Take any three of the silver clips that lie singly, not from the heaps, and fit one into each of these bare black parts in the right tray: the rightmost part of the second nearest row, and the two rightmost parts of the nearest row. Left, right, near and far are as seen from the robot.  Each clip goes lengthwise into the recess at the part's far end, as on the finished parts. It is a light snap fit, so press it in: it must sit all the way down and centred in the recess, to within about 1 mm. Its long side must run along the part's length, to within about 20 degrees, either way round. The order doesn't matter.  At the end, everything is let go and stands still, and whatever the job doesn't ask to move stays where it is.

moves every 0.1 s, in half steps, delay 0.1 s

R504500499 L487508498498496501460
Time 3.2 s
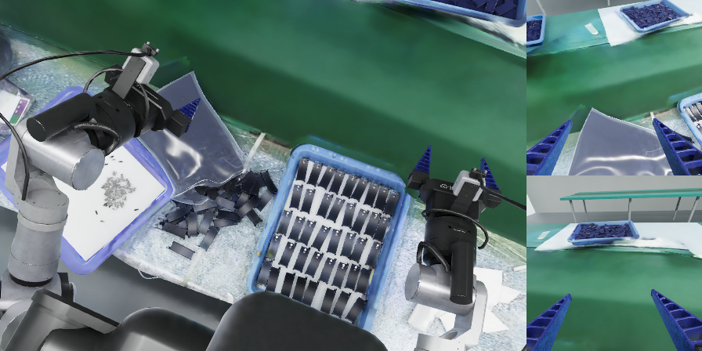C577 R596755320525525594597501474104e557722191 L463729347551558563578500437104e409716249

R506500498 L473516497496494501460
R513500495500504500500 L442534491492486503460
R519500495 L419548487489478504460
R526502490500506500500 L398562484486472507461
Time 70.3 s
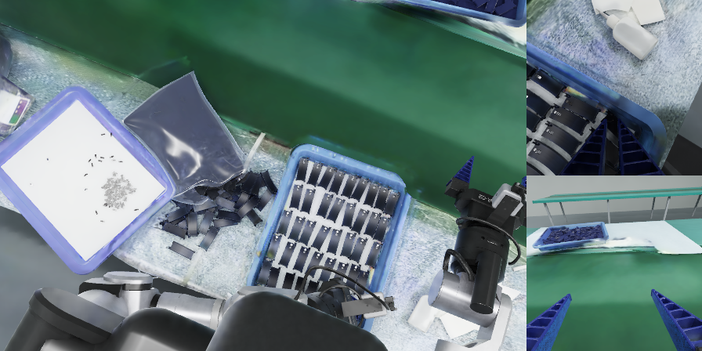C577 R616755312539525589591501459104e560722190 L549784246560579510517500401016e445724246

L501508508
L499506503
hold
hold
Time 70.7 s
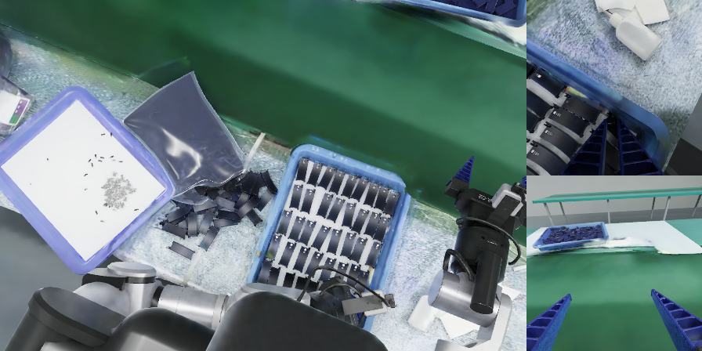C577 R616755312539525589591501459104e560722190 L550785247560579511519499402016e445724249

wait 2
L497502503
L496504501
L498506501e503496520
L500506500e504494524
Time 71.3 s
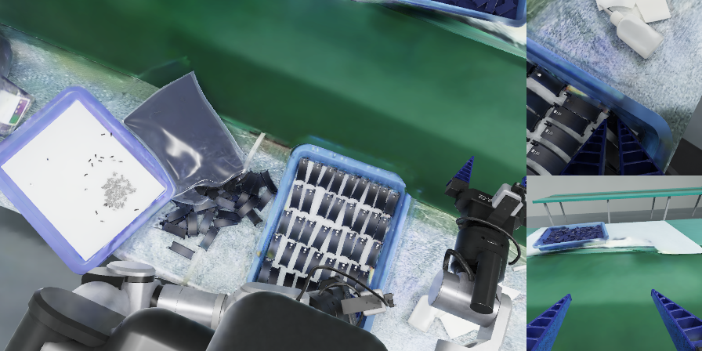C577 R616755312539525589591501459104e560722190 L549785247560580511519499402016e445724250

L501506502
L500506500
L500506500
hold
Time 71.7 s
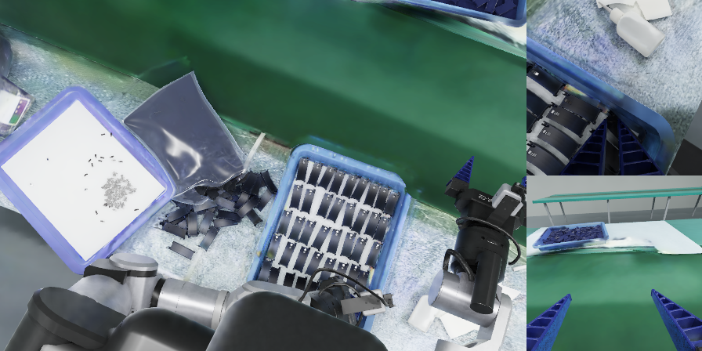C577 R616755312539525589591501459104e560722190 L549786247560580511518499402016e446723252

Le503496514
Le503496514
hold
hold
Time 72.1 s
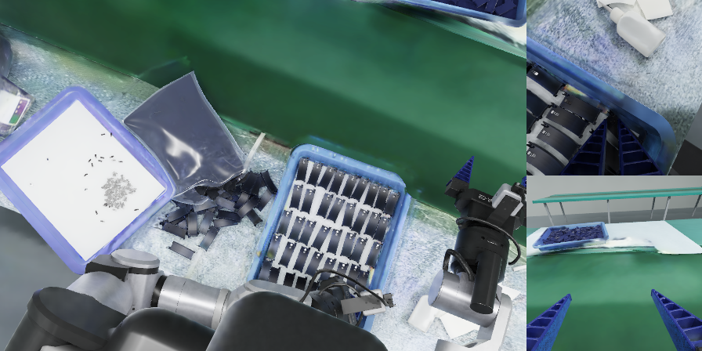C577 R616755312539525589591501459104e560722190 L549787247560580511518500402016e446723254

hold
hold
hold
hold
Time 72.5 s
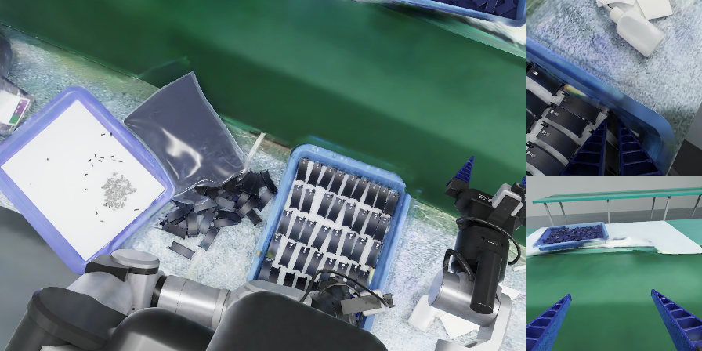C577 R616755312539525589591501459104e560722190 L549787247560580511519499402016e446723254

hold
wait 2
L500500500502500499491
L500500500502500499491
hold
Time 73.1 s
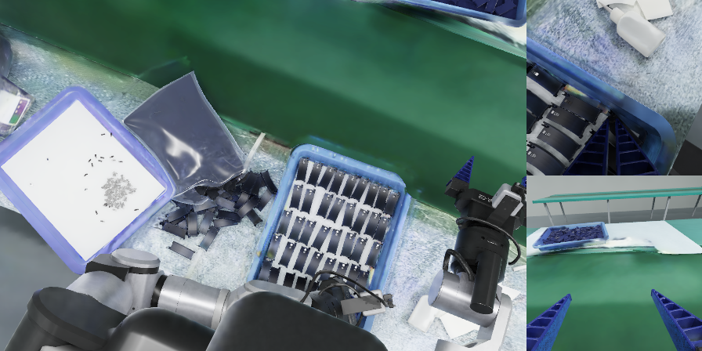C577 R616755312539525589591501459104e560722190 L550787247560579511518500402010e446723254

hold
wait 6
L500496500
L500492500
L496482499501504504500
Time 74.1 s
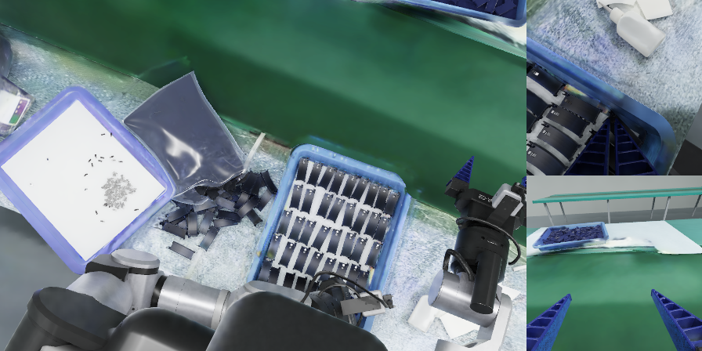C577 R616755312539525589591501459104e560722190 L549786247560579511518500402009e446722254

L492474503503510508500
L494474506503516509500e520482548
L491480510503518514500e524478555
L489484510505520515500
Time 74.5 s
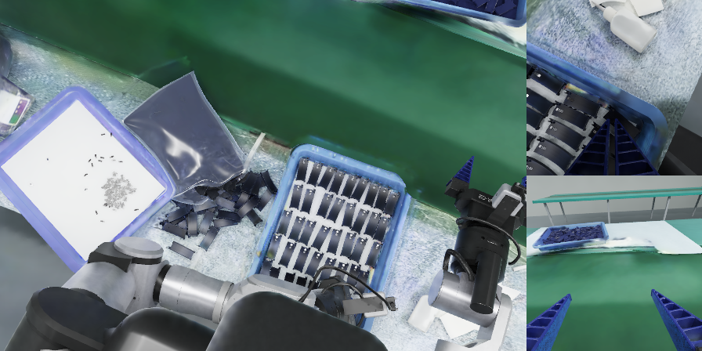C577 R616755312539525589591501459104e560722190 L547783247555583507510502401009e448721259

L490484508505518515500
L488488509505518515500
L490488508505520513500
L490490508503520514500e527472539
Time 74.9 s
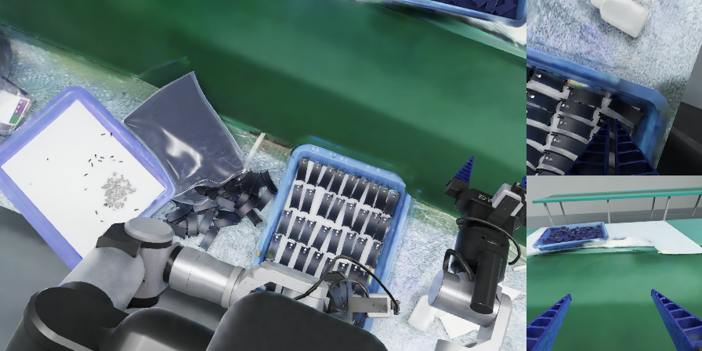C577 R616755312539525589591501459104e560722190 L544781248545589503496505400009e453717266

L489492510504518516500e531470540
L486496514507518514500
L486496509505520515500
L487496505504520516500
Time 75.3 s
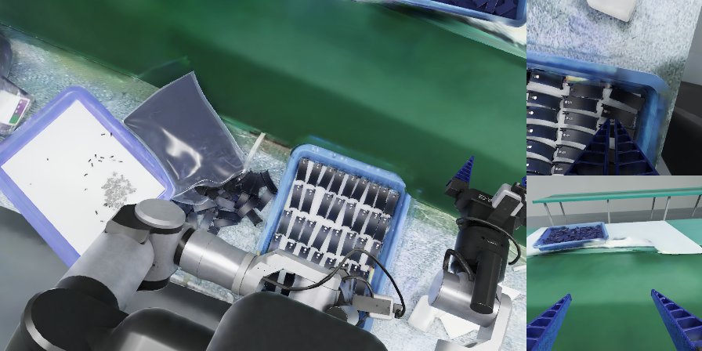C577 R616755312539525589591501459104e560722190 L540780249536593499482506402009e458712272

L488496509504518516500
L488498507504518516500e531472521
L488498509505518515500e532470523
L487498511505520515500
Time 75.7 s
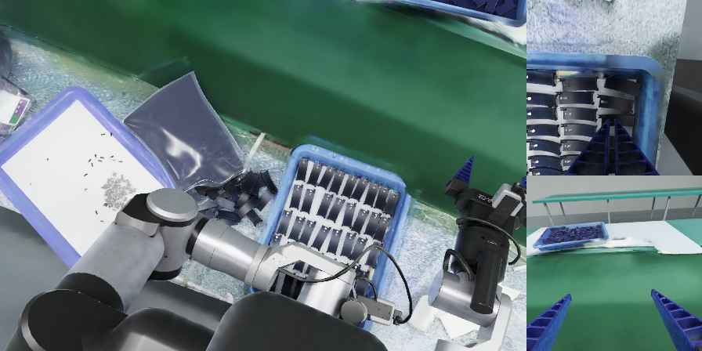C577 R616755312539525589591501459104e560722190 L537780250524597497468505405009e463708275

L486500507504520516500
L486504507505520515500
L485504505505520515500
L485508505504518516500
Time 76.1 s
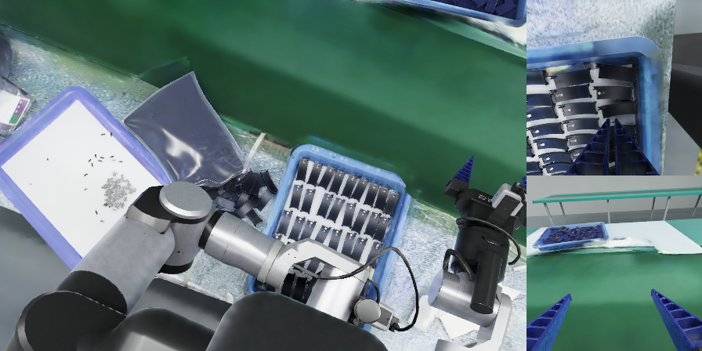C577 R616755312539525589591501459104e560722190 L534781251513599497454503411009e469704277

L489510506502514512500e527478505
L491508505503512509500e522478507
L496508508504508505500
L499510503501504504500
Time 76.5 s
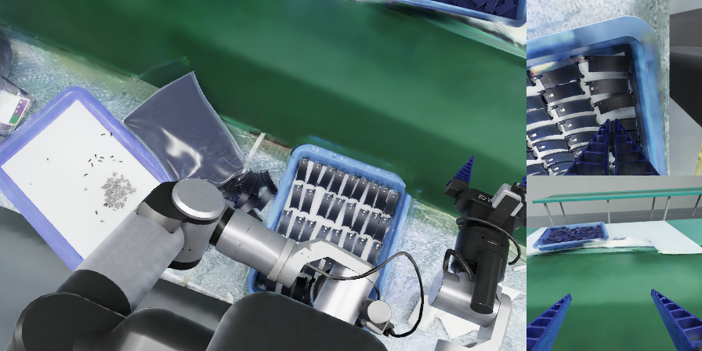C577 R616755312539525589591501459104e560722190 L531783252504600498446501416009e473701278

L498512501501504504500
L497510499
L500506500
Le508490504
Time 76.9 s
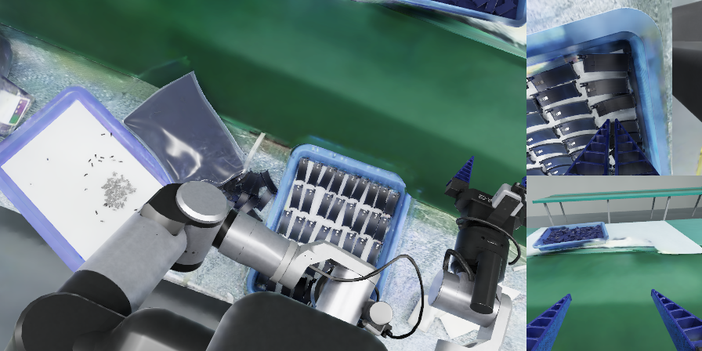C577 R616755312539525589591501459104e560722190 L531785252502600499444500417009e474701277

Le508490505
L501498504
hold
hold
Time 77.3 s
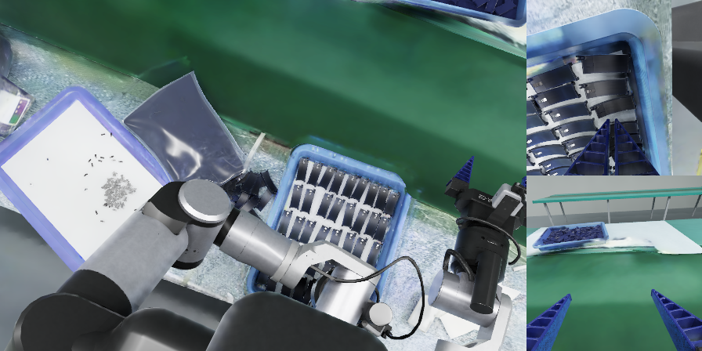C577 R616755312539525589591501459104e560722190 L531785252502600499444500417009e474700277

hold
L499502504501502502500
L499508504
L501508502
L501508496
L501504496498500501510
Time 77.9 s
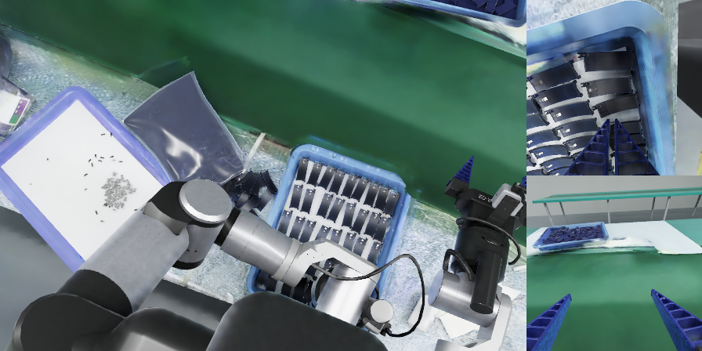C577 R616755312539525589591501459104e560722190 L531786253502600499443500418009e475700277

L501502496498500501510
L501500496500500500507
L501500496
L501500496
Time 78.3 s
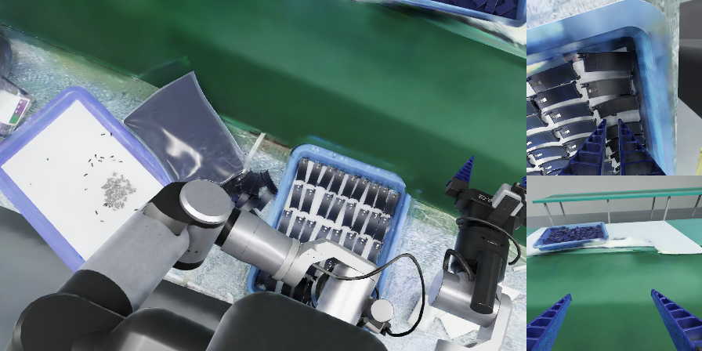C577 R616755312539525589591501459104e560722190 L531787253501600499443500418017e475700277

hold
L499496498
L499490498
L500488500491500488500
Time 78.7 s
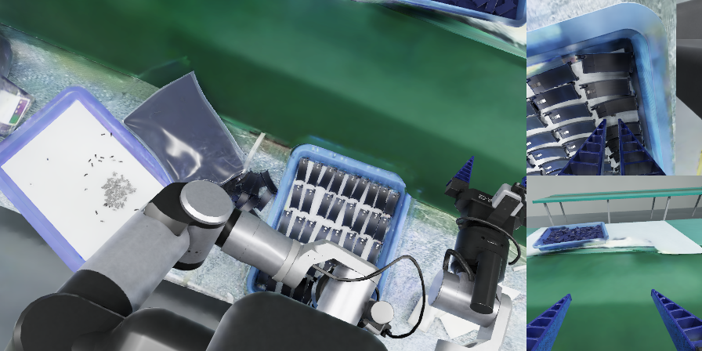C577 R616755312539525589591501459104e560722190 L531786253501600499443500418017e475700277

L501490504485500478500e446494543
L497496503482500473500e425500544
L497496499478500470500
L496498501478500470500
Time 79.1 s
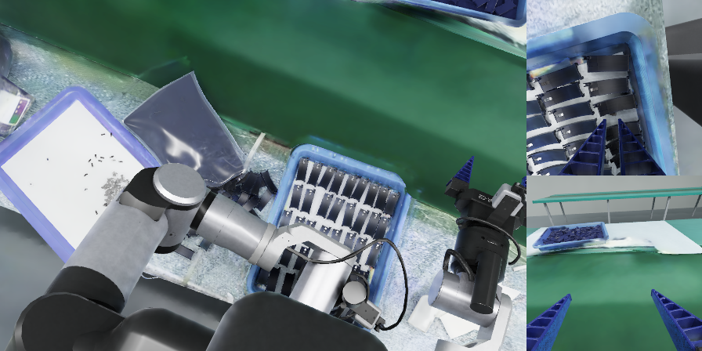C577 R616755312539525589591501459104e560722190 L531785252515598490443500418017e466700283

L498500501478500470500
L497502499478498470500
L496506501478498470500
L496506499480498473500
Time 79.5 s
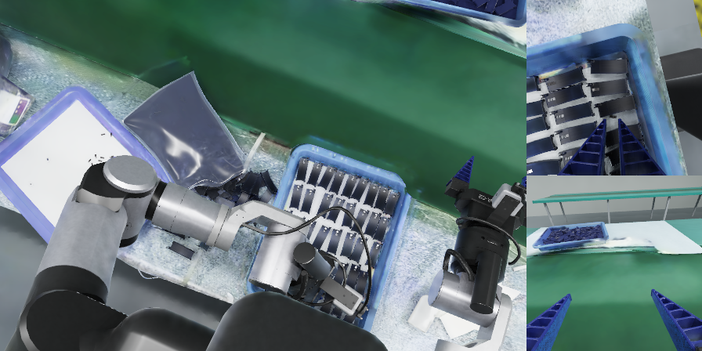C577 R616755312539525589591501459104e560722190 L531785253536590475442500418017e447702287

L495508504484498478500
L496506506491498488500
L496506508
hold
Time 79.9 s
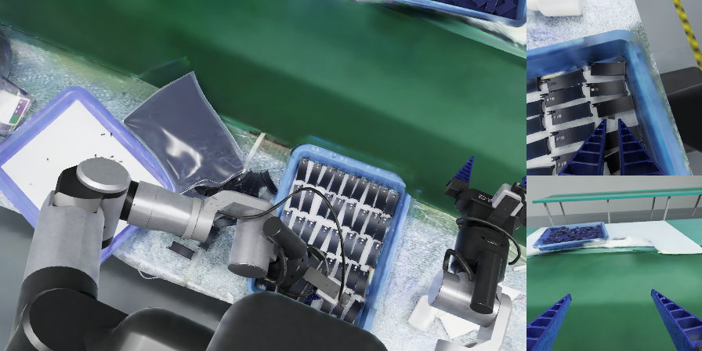C577 R616755312539525589591501459104e560722190 L531786252550580465443500418017e437703286

hold
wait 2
L503504501500504500500
L506508500500510500500
L506506500501506502500
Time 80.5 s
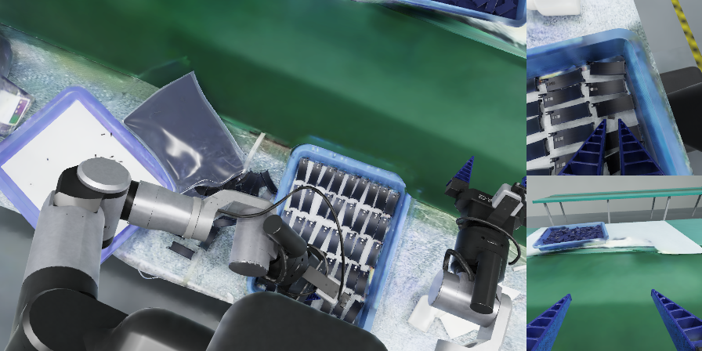C577 R616755312539525589591501459104e560722190 L531786252549579464441500419017e438703286

L505506502
L501506502
L499504503
L497502503
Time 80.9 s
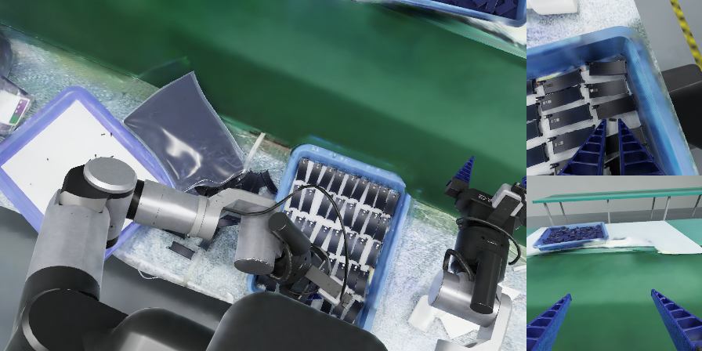C577 R616755312539525589591501459104e560722190 L531788252548580463440499420017e440703287

L495504504
L495504504
hold
hold
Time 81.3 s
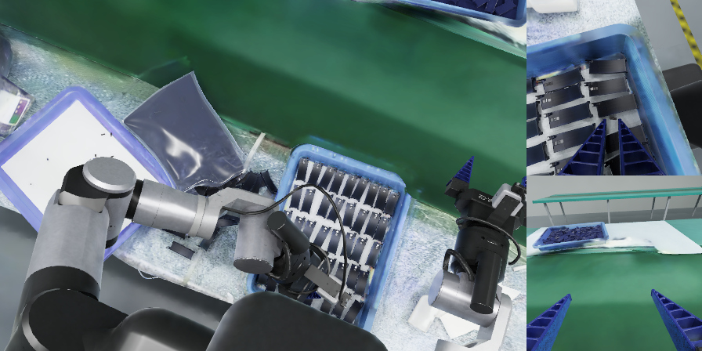C577 R616755312539525589591501459104e560722190 L531788253548580463440500420017e439703287

hold
L501500497
L503500497
L502502495
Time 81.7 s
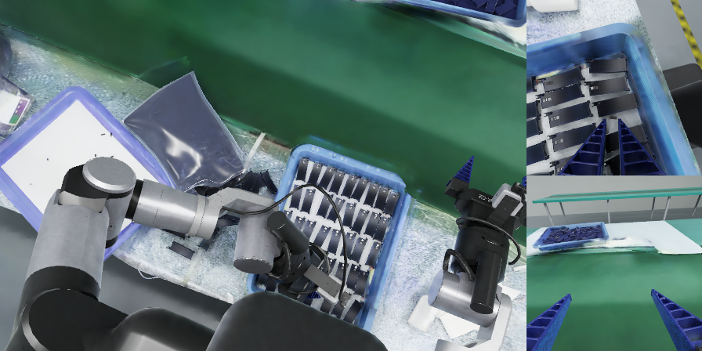C577 R616755312539525589591501459104e560722190 L531788253548580463440500420017e439703287

L501502496
L501504497
L500500500
L500500500
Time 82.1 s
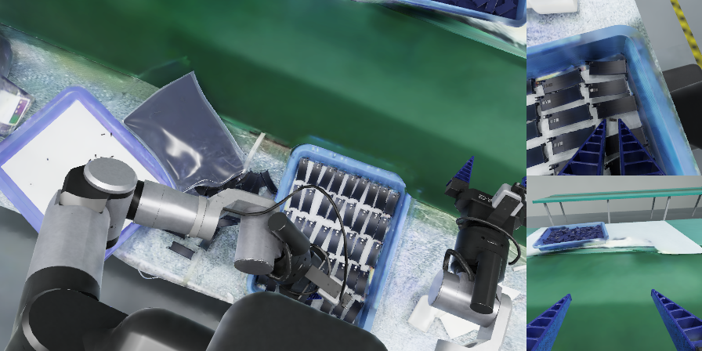C577 R616755312539525589591501459104e560722190 L531788252548580463440500420017e440703286

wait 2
L498502501
L496504501
L496504501
L496504501
L496504501
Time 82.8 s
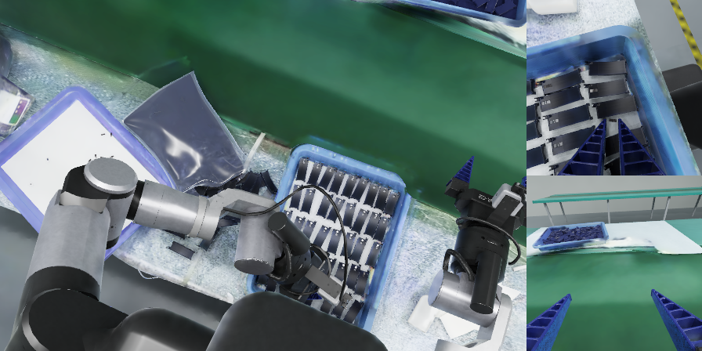C577 R616755312539525589591501459104e560722190 L531788252548580463440500420017e440703286

L496504501
L496504501
L496504501
L496504501
L496504501
L496504501500500500490
L496504501500500500490
L496504501502500499494
L497504503
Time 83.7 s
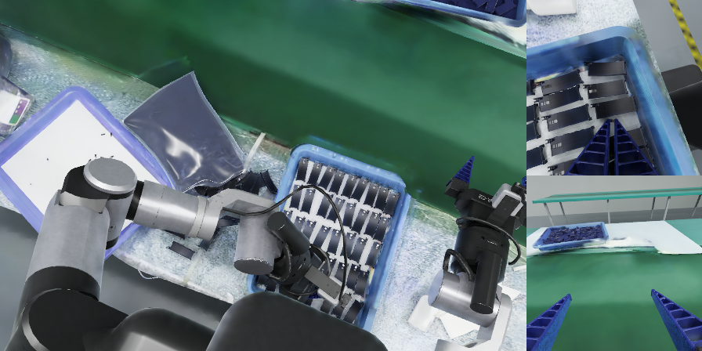C577 R616755312539525589591501459104e560722190 L531788252549579463440500420008e440703286

L497504503
L497504503
L497504503
L497504503
L497504503
L497504503
L497504503
L497504503
L497504503
L497504503
L496498501
L498494501
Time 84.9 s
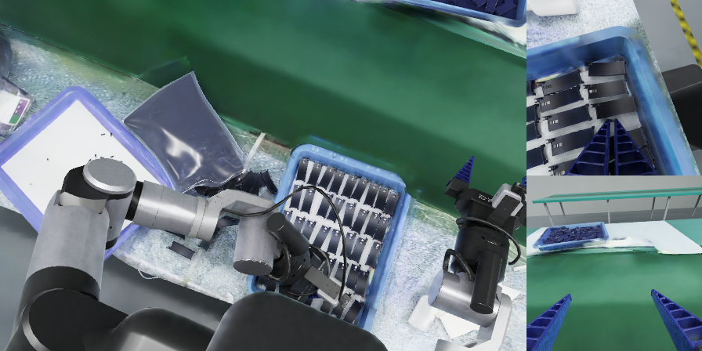C577 R616755312539525589591501459104e560722190 L531788252549579463440500420008e439703286

L504484499
L512472498501500497500
L525466499504500494500
L533468497506502494500
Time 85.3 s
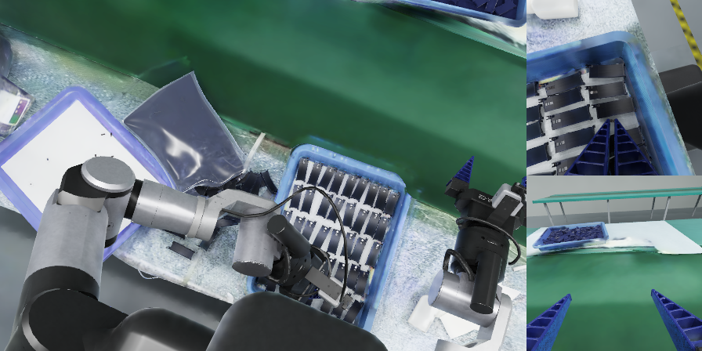C577 R616755312539525589591501459104e560722190 L532785252549580464440501420008e439703287

L541472489508502493500
L543478489506500494500
L528484490
L524488496503502497500
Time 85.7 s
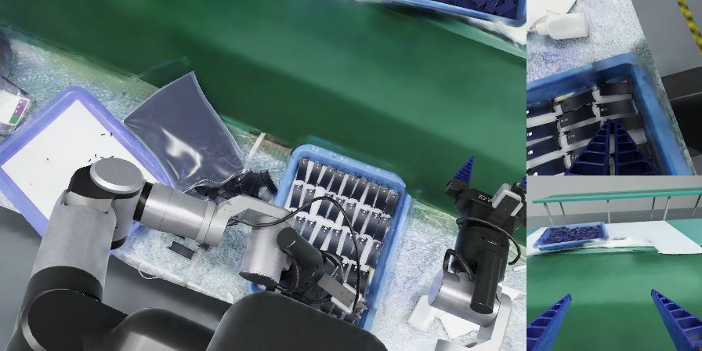C577 R616755312539525589591501459104e560722190 L538781250551579467440506420008e443703286

L525492497505502496500
L526490495504500494500
L520492497
L513494495
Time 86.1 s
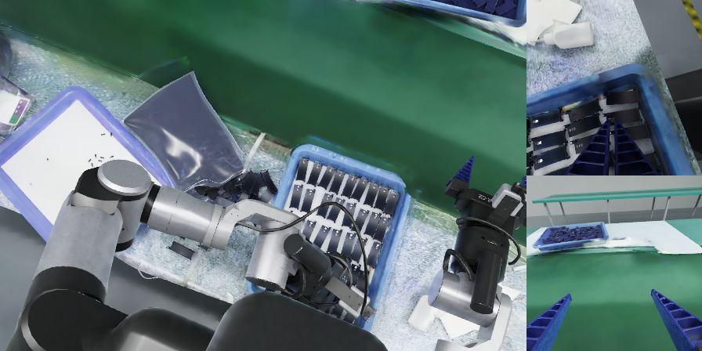C577 R616755312539525589591501459104e560722190 L542780250553579470440510421008e445704286

L514496497
L516496498504500499500
L518494498
L518494496
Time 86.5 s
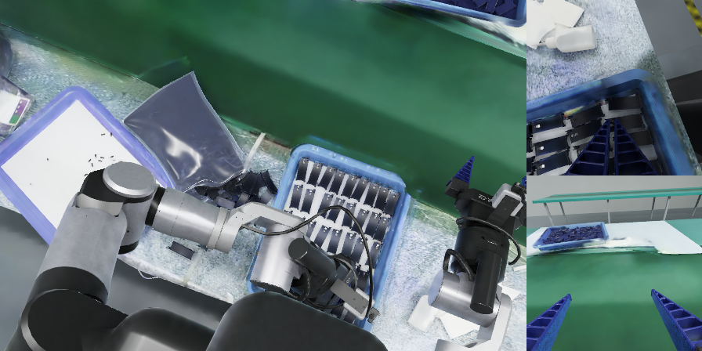C577 R616755312539525589591501459104e560722190 L544780249553579471440511421008e447704285

L513494500
L508494499e498506494
L504496501e496506495
L503498497
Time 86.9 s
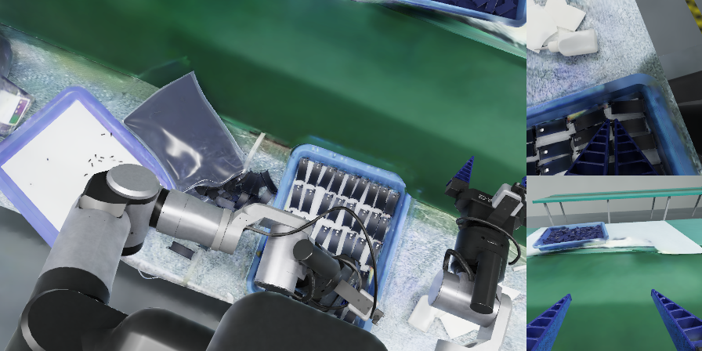C577 R616755312539525589591501459104e560722190 L546780249553580471440511421008e448705284

L504496499
L504496499
L504496499
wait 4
L506504494501498497500
L511508490
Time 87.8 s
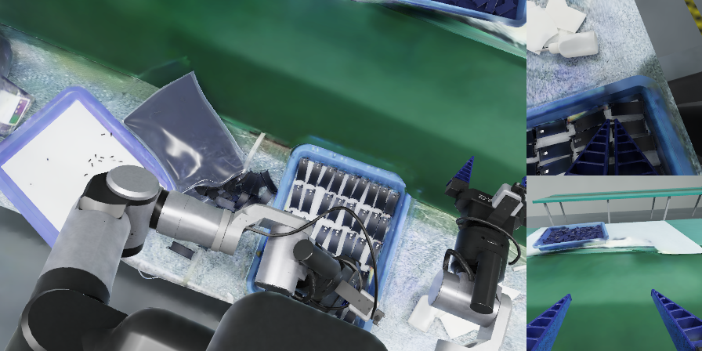C577 R616755312539525589591501459104e560722190 L546779249554579471440512421008e448705284

L507508485
L502508495498498501500
L501510496
L502514495500498500500
